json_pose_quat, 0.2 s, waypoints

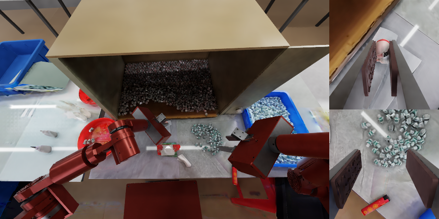R 448 -273 143, 21 18 -96, 67 -74 0, 46. L 577 -51 36, 32 -41 -85, -79 -61 0, 12. Base. Camera 374 -52 589, 45 0 -89, -5 -100 -2
{"right": {"position": [0.448, -0.273, 0.143], "rotation": [0.049, -0.925, -0.355, -0.130], "gripper": 0.046}, "left": {"position": [0.577, -0.051, 0.036], "rotation": [0.119, 0.863, -0.424, 0.246], "gripper": 0.012}, "base": [0.000, 0.000, 0.000]}

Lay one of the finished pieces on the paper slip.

{"right": {"position": [0.448, -0.274, 0.143], "rotation": [0.047, -0.926, -0.351, -0.133]}, "left": {"position": [0.577, -0.054, 0.019], "rotation": [0.120, 0.865, -0.423, 0.242], "gripper": 0.026}}
